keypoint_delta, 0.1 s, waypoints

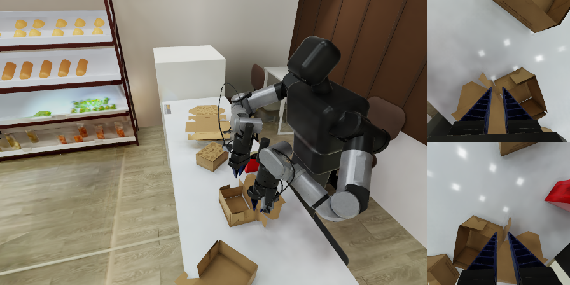R 124 771 850, -12 99 3, 75 7 65, 26. L 190 771 637, -13 98 -13, -98 -11 13, 25. Camera 879, 0 56 83, 100 -1 0

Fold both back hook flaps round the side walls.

R503501517512504506538499481 L513497491514505497521502532
